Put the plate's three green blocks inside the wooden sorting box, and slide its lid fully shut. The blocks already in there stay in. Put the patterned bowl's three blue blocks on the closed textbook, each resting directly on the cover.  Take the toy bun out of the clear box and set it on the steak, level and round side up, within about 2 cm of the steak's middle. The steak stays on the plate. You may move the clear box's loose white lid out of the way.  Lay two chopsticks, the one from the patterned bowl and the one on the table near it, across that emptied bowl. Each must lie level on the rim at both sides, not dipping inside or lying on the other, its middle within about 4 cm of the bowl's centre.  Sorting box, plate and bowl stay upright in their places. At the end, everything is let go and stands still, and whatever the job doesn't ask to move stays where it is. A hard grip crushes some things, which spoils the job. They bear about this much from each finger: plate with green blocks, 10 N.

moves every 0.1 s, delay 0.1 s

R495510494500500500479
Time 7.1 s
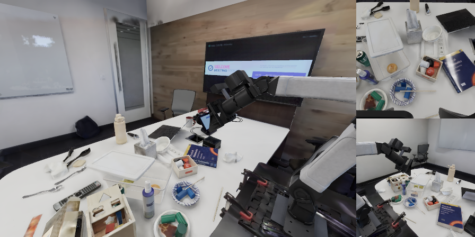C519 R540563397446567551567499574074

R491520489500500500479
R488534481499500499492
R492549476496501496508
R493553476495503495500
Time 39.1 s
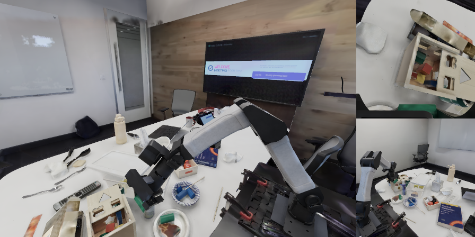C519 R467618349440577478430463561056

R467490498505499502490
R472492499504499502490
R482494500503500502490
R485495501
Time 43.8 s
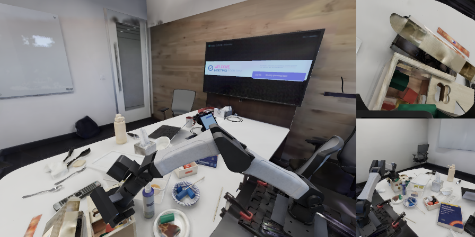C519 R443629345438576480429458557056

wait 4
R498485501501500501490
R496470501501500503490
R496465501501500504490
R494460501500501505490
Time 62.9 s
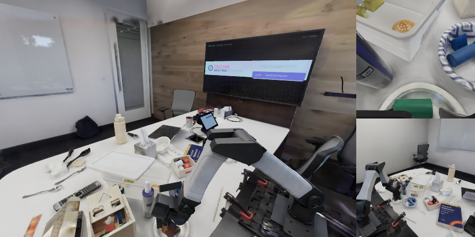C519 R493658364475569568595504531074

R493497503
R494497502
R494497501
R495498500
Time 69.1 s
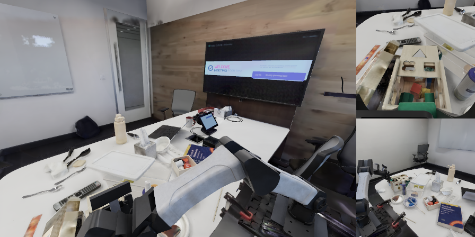C519 R452620332446547569579501561056

R480513526
R483511518497498500490
R485513514497497499490
R486513514497498499490
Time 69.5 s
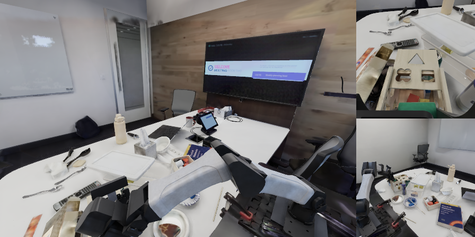C519 R447623339447548570580501560056

R487512514
R490512514
R492513512498499499490
R493513511
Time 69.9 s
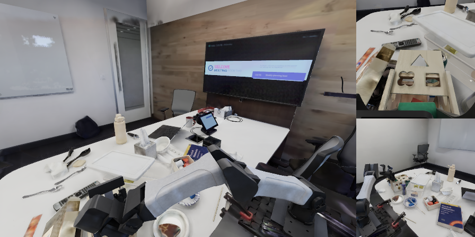C519 R443626341446548569579502561056

R495511510
R495511509
R496511508498499500490
R496512506
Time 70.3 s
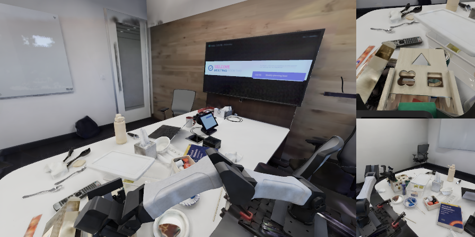C519 R442628342445549568578501562056

R497511507
R498511507
R498509507
R497505507
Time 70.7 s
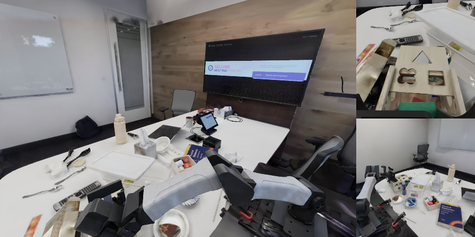C519 R442630341445550567578501563056

R497503507
R497503508
R497503507
R499503506
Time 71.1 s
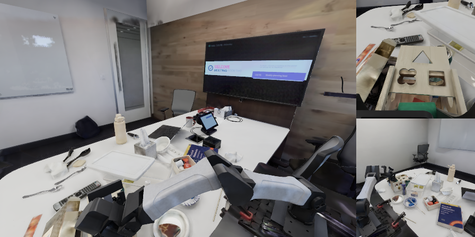C519 R441631342445550567578502563056

R499502502
hold
R500500498
R500500498
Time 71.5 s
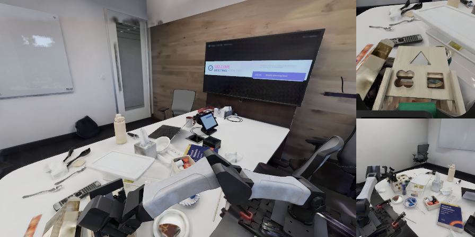C519 R441632344445550567578502562056

hold
hold
hold
R501500499501500499514
R501500500501500499510
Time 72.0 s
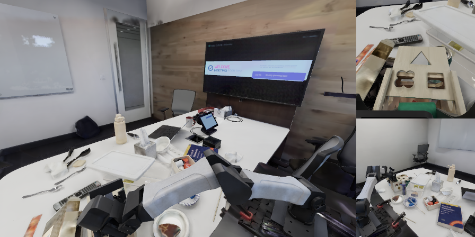C519 R441632344445550567578502562056

R500500500500500500509
R501500501
hold
hold
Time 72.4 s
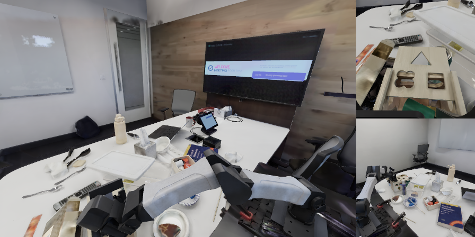C519 R441631344445550567578502562064

hold
R498485500500500501500
R496470499500500504500
R497466499500500504500
R498461498500500504500
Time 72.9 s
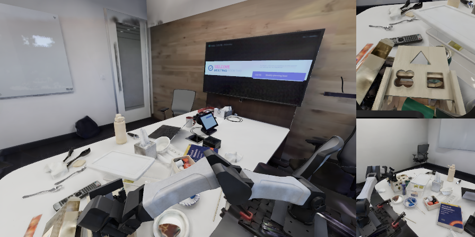C519 R441632344445551567578502562064

R504460498498499503500
R510461497497498502500
R515464494492495501500
R518469492488493501500
